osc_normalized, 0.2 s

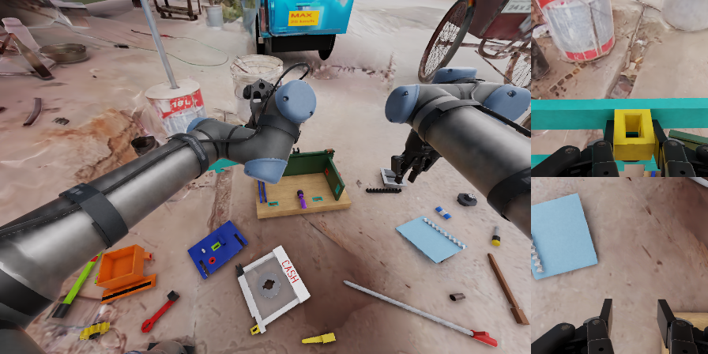R 523 -424 270, -24 -4 -97, -17 99 0, 41. L 614 99 386, 62 42 -66, 46 -88 -13, 32. Camera 94 4 750, 66 6 -75, 6 -100 -3

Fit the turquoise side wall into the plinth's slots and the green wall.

[0.000, 0.000, 0.000, 0.000, 0.000, 0.000, 0.05, 0.015, -0.210, -0.181, -0.006, -0.054, -0.085, 1.00]
